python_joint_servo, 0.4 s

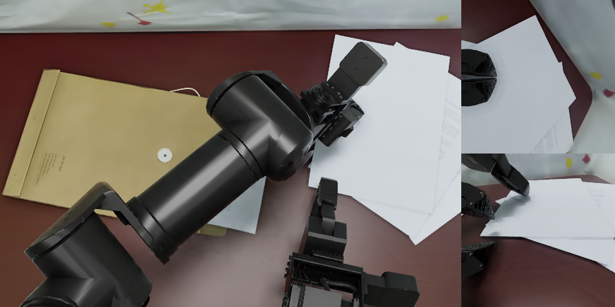R joints 4 -9 58 -99 -96 -64 -28, 388 -57 23, 78 -7 -62, -62 7 -78, 33. L joints -38 3 -49 -67 28 49 2, 548 -100 17, 49 -44 -76, -67 -74 0, 0. Camera 155 68 890, 31 4 -95, 11 -99 0
right.servo_j([0.072, -0.157, 1.009, -1.722, -1.673, -1.110, -0.487])
right.gripper.move(0.033)
left.servo_j([-0.667, 0.052, -0.848, -1.165, 0.492, 0.851, 0.035])
left.gripper.move(0.000)

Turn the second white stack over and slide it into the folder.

right.servo_j([-0.001, -0.185, 1.034, -1.712, -1.738, -1.131, -0.464])
right.gripper.move(0.034)
